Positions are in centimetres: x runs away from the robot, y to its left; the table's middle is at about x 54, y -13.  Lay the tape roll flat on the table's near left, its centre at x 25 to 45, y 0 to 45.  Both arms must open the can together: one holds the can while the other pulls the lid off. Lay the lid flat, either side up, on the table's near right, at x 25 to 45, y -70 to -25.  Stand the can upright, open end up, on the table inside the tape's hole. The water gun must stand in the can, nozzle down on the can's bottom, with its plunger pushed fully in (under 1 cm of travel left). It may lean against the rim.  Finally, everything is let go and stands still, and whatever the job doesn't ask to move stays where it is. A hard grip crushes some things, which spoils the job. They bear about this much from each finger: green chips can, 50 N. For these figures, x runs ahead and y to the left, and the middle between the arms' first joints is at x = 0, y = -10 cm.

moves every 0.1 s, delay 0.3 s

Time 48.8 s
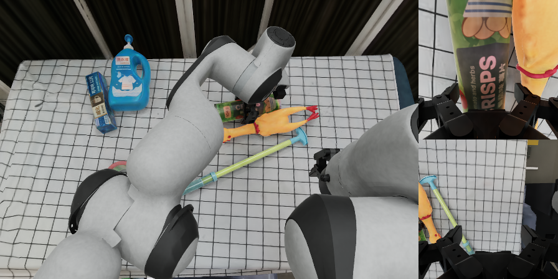C569 R549638270501600500499500400085e548553151 L522707352482598495518498402078e467618259

L502502505
L502501504
L502500503
L502499501
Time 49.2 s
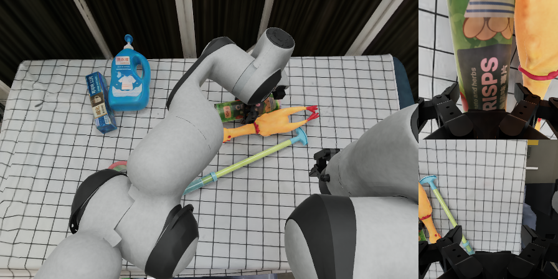C569 R549638270501600500499500400085e548553151 L522708353483598496518499402078e467618259

L502499500
hold
hold
hold
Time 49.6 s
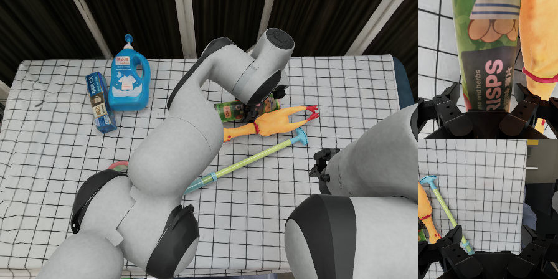C569 R549638270501600500499500400085e548553151 L523708354483598497518500402078e467619259

hold
hold
L500499499499500500460
L500499499499500500460
L500499499499500500460
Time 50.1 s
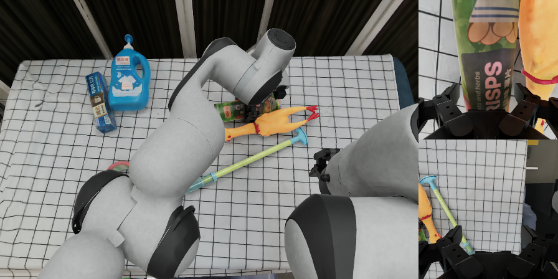C569 R549638270501600500499500400085e548553151 L523708354483598497518500402078e467619259

L499500499499500500460
L499500498499500500460
L499500498499500500460
R496500502 L497488497499500500460
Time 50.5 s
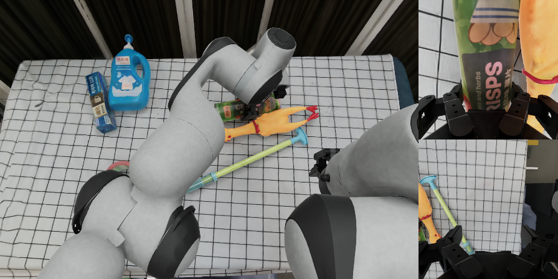C569 R549638270501600500499500400085e548553151 L523707354483598497518501402059e467620259

R491500504 L495476496
R486501506 L491462493
R481501508 L487450489499500499490
R477501510 L483445485
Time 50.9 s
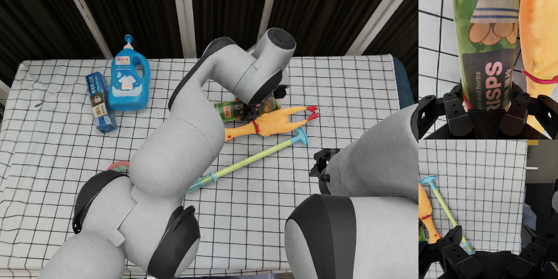C569 R549638270501600500499500400085e548553151 L523707354483598497518501402059e467618258

R473502513 L473449477498501497490
R471502515 L467456469498502494490
R476502514 L470471469498502493490
R475503515 L466481462497503492490
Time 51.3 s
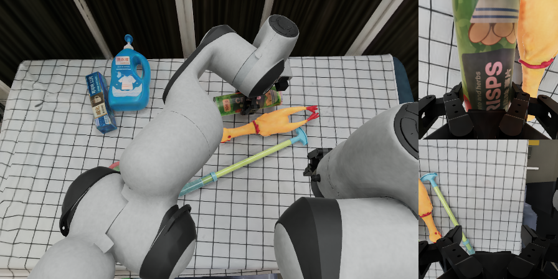C569 R545638271502600501500501400085e548553152 L521694355483599499518502402059e464607257

R473503516 L464487458498504490490
R469503517 L462490456498505489490
R466503517 L459490453499505488490
R465503517 L458488452499505488490
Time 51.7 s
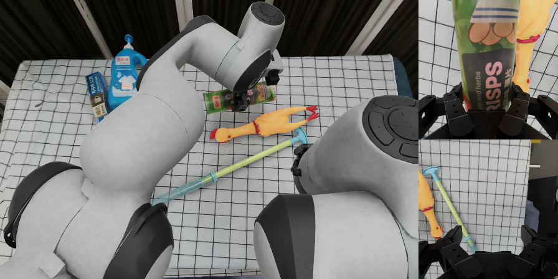C569 R539638273502600501500501400085e548552155 L512687351489599499518501402059e457590254

R466503517 L458486451500504488490
R466503517 L458486451501504488490
R466503518499502502500 L459486451501504488490
R466503518499502502500 L459487451502505488490
